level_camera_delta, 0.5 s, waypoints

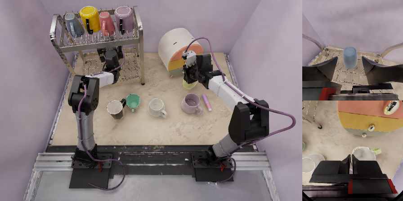R 201 705 544, -31 67 68, 89 -4 44, 6. L -252 689 737, -33 2 95, 95 1 33, 86. Camera 858, 0 87 49, 100 -1 0

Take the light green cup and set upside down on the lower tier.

R499498505502500500494 L500505501498500500499
